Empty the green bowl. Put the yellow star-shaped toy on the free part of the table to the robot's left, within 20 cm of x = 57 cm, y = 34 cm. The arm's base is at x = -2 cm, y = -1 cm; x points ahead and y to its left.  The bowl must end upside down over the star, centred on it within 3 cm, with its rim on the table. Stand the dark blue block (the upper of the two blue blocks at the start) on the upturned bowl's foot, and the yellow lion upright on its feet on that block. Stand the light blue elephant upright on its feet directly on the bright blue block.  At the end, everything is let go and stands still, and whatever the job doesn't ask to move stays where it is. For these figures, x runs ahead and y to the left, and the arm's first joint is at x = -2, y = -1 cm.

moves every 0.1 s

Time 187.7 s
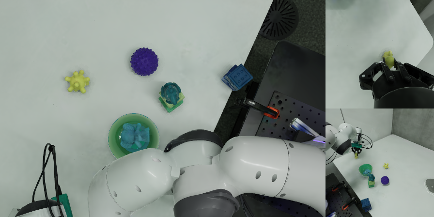C587 R427830175527595486529479407032e513720222

R499502497496499499490
R499501497497499499490
R500501497
R500501497
R500501497
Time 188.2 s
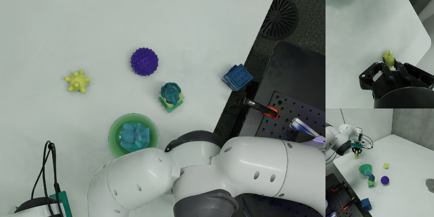C587 R426830175528595484530476408032e513721222

R500501497
R501501497
R501501497
R501501497
R501500497500501500529
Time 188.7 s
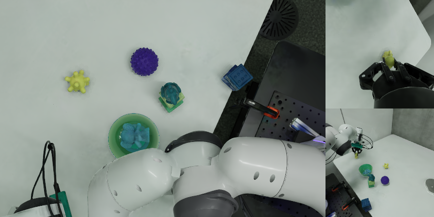C587 R426830175528595484530476408031e513722221

R501499497500501500529
R501499497500501500529
R499498499500501501521
R497480502500501501512
R495464504
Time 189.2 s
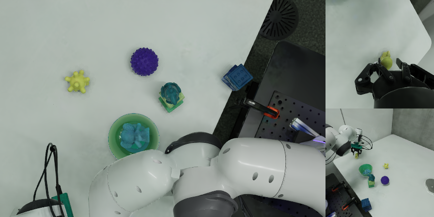C587 R427831173528595483530475408061e513722221

R497449505
R500440506
R509444512501491500500
R516451518500483500500
R523462525499476500500
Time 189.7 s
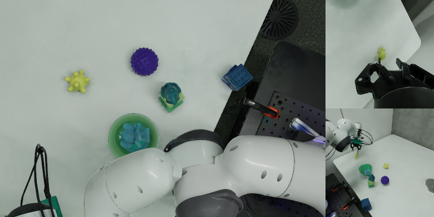C587 R424816172526595482538473412060e513714223

R527470531499472500500
R529475536499471500500
R529477538499470501500
R530478539500469501500
R530479539500469501500
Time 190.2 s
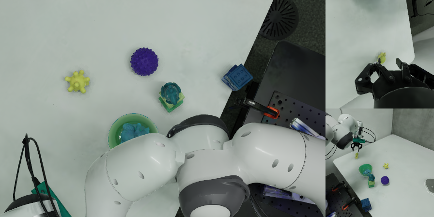C587 R428811179529594484563469429060e514707230

R531480539500469501500
R531481539500469501500
R531482539499469501492
R531482540499468501492
R532482540499468501495
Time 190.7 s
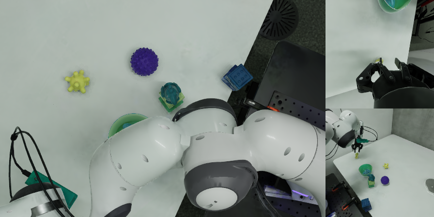C587 R435808189532594489586467461052e517700238

R532483540499469501500
R532484540500469500500
R532484540500469500500
R532485539499469500500
R531485539499469500500
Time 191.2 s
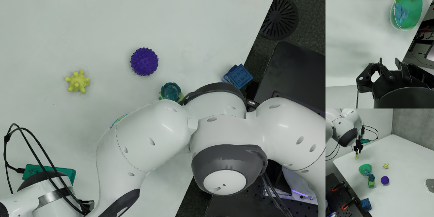C587 R442806198534594494594466495052e520695245

R532486540499469500500
R532486540499468500500
R532487540499468499500
R532487539498469499500
R532488539498469498500
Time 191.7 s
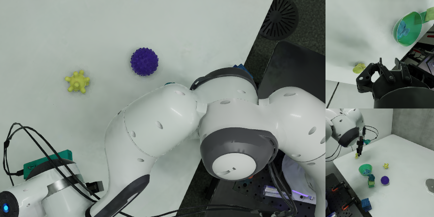C587 R448805208535594499589467531052e524691252

R532489539498469498500
R532490539498469498500
R532490538498469498500
R532490538498469498500
R532491538498469498500
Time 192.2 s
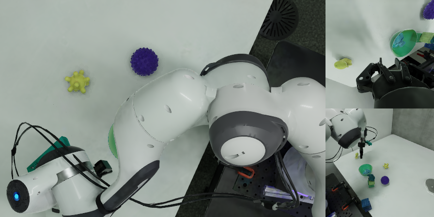C587 R455806217537593503572469562052e528689258

R533491538498469497500
R533492537498469497500
R533494537498469496500
R533495536497469496500
R533497536497469496500
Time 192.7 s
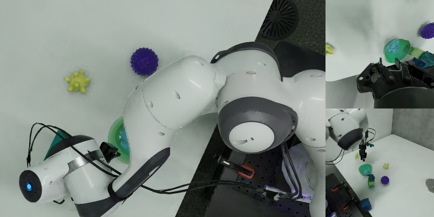C587 R462807226539592508544474586052e532687263

R533498535497469496500
R532500534497469495500
R532502531497470495500
R526499525499477497500
R524501521500481497500
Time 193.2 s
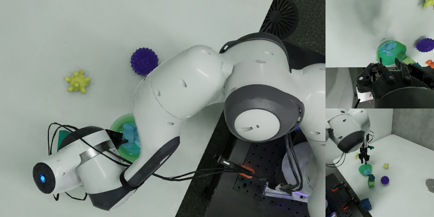C587 R469811234540591513514480597052e535687267

R521503518500484498500
R520504517500485498500
R518504516501488498500
R516505515501491499500
R514505513502494500500
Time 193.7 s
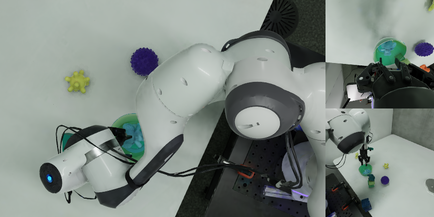C587 R472813236541590516502482598052e536687268

R514506512502495501500
R513507511502496501500
R513508511502497501500
R512505510501497501500
R510502509501497501500
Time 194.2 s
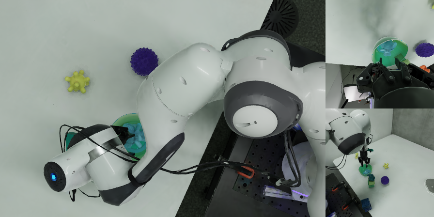C587 R474816237542589517501481598052e535688268

R509500509501497502500
R508498509502497502500
R508498509502497502500
R509498509502497501500
R509497508502498501500
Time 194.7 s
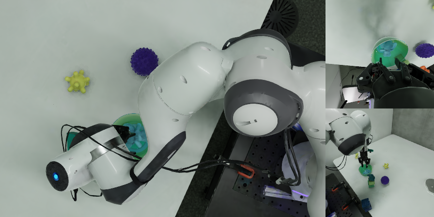C587 R474817238541590517500481598052e536688269

R507496506
R504495504
R501495502
R499496500
R499498499
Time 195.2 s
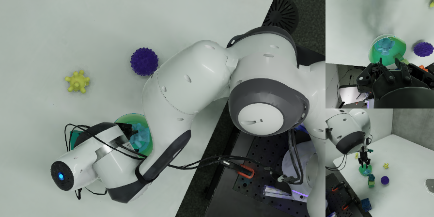C587 R476816240540590519498480598052e537686269

R499500498
R499501498
R499502498
R499501498
R499501498
R499501498
R499501498
R499501498
R499501498
R499501499
R499501499
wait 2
R501515501499501501500
R504528504
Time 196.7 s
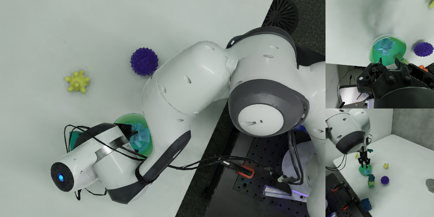C587 R476816239539590519499480598052e537686269

R508536506
R511540509
R512540509
R511538508
R510532507
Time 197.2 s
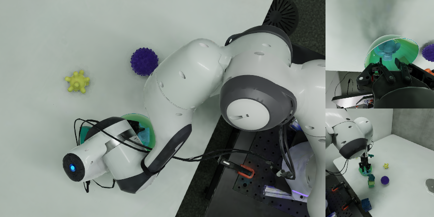C587 R481830241540590517500481598052e536692271

R508527506
R505518505
R502510504502499502500
R499505503502499502500
R498502503502498502500
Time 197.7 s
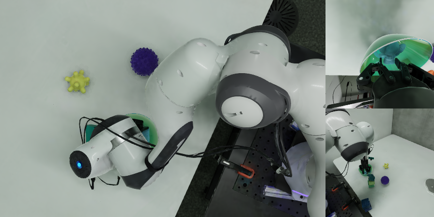C587 R483835242540590517501481598052e535695272

R498502503501498502500
R498502503501498502500
R499502503
R501501502
R502501501501499501460
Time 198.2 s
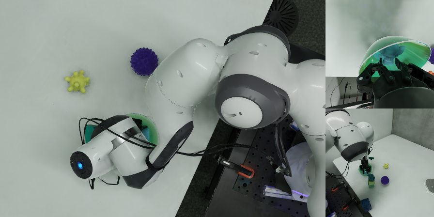C587 R482836243539590518500480598050e535695272

R502500500500500500460
R503500500500500500460
R502499500500500500461
R502488500500500500462
R502477500500500500462
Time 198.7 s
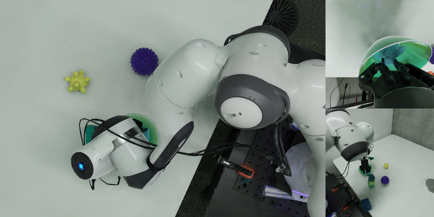C587 R482836243538590519500480598038e535694271

R502463500500500500462
R502450500
R504442500
R507438502
R509438503
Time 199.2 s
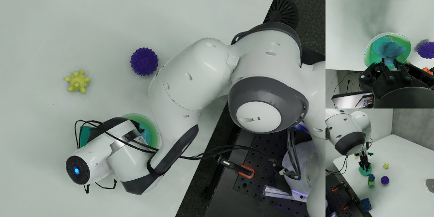C587 R480821242536591519501479598038e539685270

R510439503499499497490
R511441504500506496490
R511443504502512496490
R511445505504519496490
R511447504506523496490
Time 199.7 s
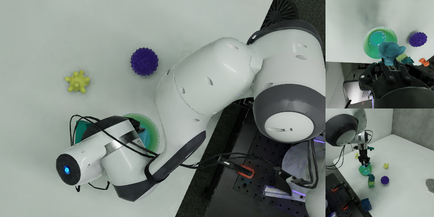C587 R481803243539590517513476596038e545673267

R512448505507526496490
R511448506507527496490
R511447508508527496490
R511447510508528496490
R513448513508528496490
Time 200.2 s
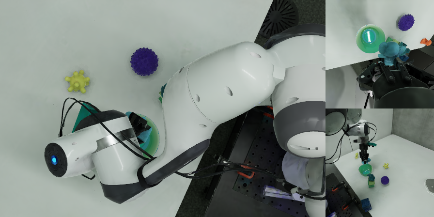C587 R484788245546588513542465584038e550664263

R514450515508527495490
R517453518509527495490
R520456520509527495490
R523462523509527495490
R525466527509527494490
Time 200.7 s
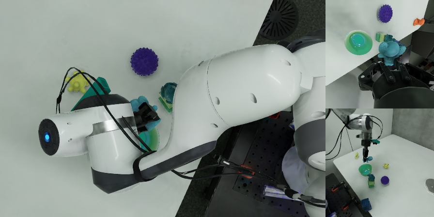C587 R489775253553584509565453560038e556657259

R527473530509527494490
R528478530509527494490
R529485530510527494490
R529489529510526493490
R530494528510526493490
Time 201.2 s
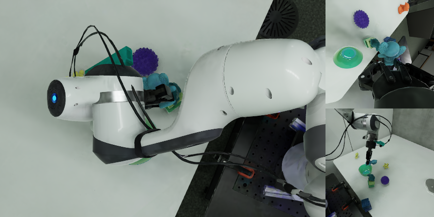C587 R498772267559581504577442528038e560654258

R529498527510526493490
R528501526511526492490
R528504526511525492490
R527507525511525492490
R525510524511525492490
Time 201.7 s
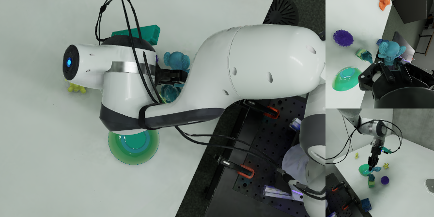C587 R508775279565576498576435493038e561655260

R523513523512524491490
R521516522512524490490
R518519522512523490490
R517521524513522489490
R516523525513522489490
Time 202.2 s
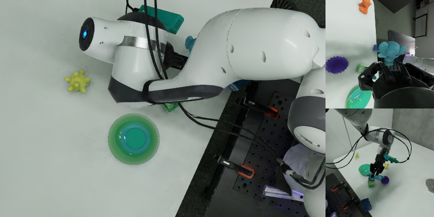C587 R518782289569572491563434459038e560659265

R516524525514522488490
R515525525514521488490
R514526524514521488490
R513527523515520487490
R513528523515520487490
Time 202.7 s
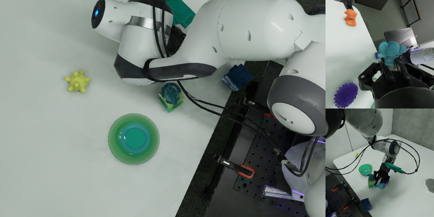C587 R525792298574566486541440431038e556667271

R513529522515520486490
R513530522515520486490
R512532521516520486490
R511533521516519486490
R511534520516519485490
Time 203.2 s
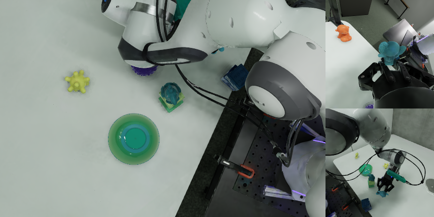C587 R531804306577560481514454412038e551678276

R510535519516518484490
R509536517516518484490
R508538515516518484490
R507540512517518484490
R505541510517519484490
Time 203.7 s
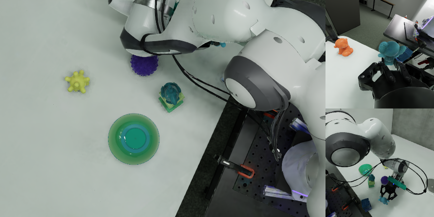C587 R537817314582553478489477403038e545692280

R503541506516519484490
R501540502514518485490
R498532499510514488490
R497528496506511491490
R496523494503508493490
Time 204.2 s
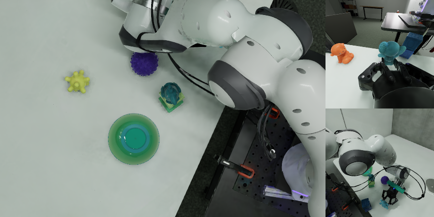C587 R538830317584547475473497404038e540708281

R496519493501507494490
R497516493500506495490
R498514492499506496490
R499513492498505497490
R499512491497504497490
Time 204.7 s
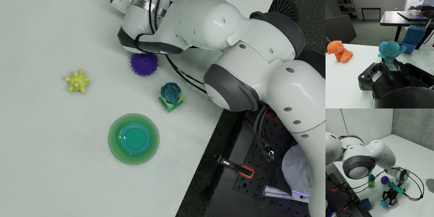C587 R538835317585547475471502404038e539715280

R499512491497504497490
R499511490497504497490
R500509490496504497490
R500506490496504497490
R500503490496504497490
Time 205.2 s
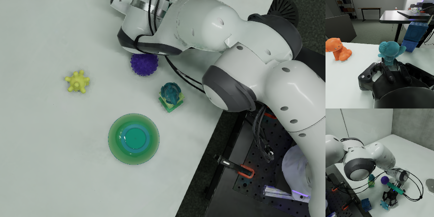C587 R537837317585546475470502405038e539718280

R500503490496504497490
R500503490496504498490
R500503490496504498490
R500503492497503498490
R500503495
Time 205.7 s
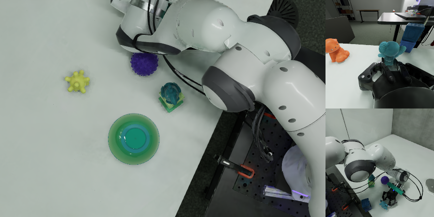C587 R537837316585544471467501406038e539720280

R500503497
R500503498
R500502498
R500502498
R500502498
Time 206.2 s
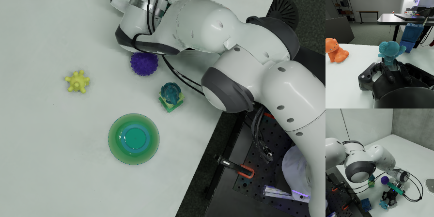C587 R537837315585543470467500406038e539722280

R500502498
R500502498
R500502498
R500502498
R500502498
R500502499
R500502499500500501521
R500501499500500501521
R500501499500500501521
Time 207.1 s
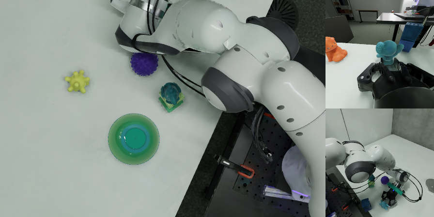C587 R537838314585543469466499406049e539722280

R501498501500499500513
R492495508501499500505
R483493512
R474492515
R469491516
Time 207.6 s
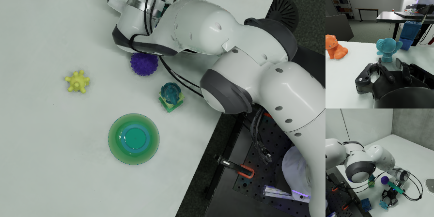C587 R533838316584545470467500406059e538723279

R476478512
R485466508
R493453506
R498443505
R498436503498500500500
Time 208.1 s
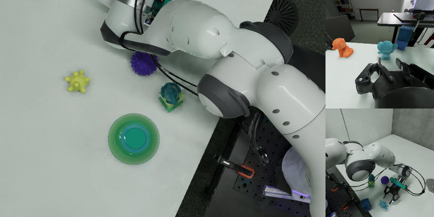C587 R527831318584546471468500405059e536722277

R498433499497498502500
R488441492495496508500
R478450485493494513500
R469462480492492517500
R467470478492490518500
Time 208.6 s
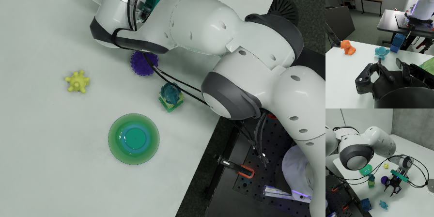C587 R517817315579556474474491404059e537705276

R466476478492489519500
R466479479492489519500
R466481481493489519529
R466482482494488518529
R465483483494488518526
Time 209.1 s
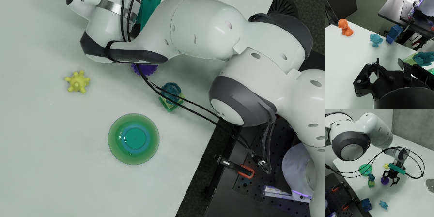C587 R501814307566572479492479403075e538693274

R465483482494487518517
R464484482495486518508
R464485483496486518500
R464486483497485518500
R465486484497484517500
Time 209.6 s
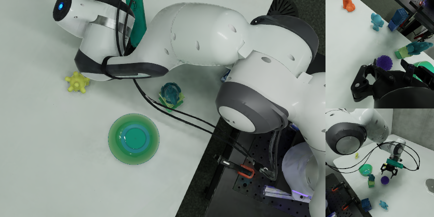C587 R483814300550585484514474404088e539686271

R465487485498483517500
R465488486499483517500
R465489487500482516500
R465489488501482516500
R464490489502481515500
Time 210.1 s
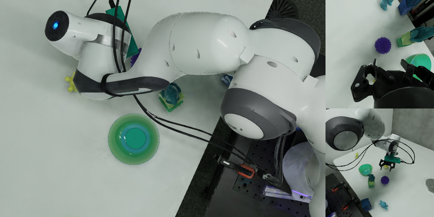C587 R466814292531594490537478410088e539682269

R464491489503481515500
R463492489504480515500
R463493489505480515500
R462494489506480515500
R461495489507480514500
